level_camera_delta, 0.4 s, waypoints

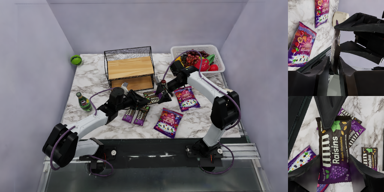R 78 782 447, -82 50 -27, -31 0 95, 51. L 16 776 421, 79 34 51, 28 -94 19, 16. Camera 954, 0 86 51, 100 0 0

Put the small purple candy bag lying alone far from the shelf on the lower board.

R501501500499501499496 L500497505500497499484
